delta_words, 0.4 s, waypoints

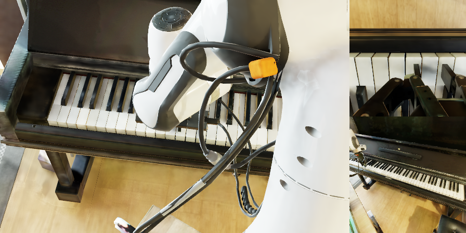R 0 933 584, 0 100 0, -99 0 14, 36. Camera 949, 1 84 55, 100 -1 0

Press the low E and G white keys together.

R down 11 away 1 tipaway 0 open 1
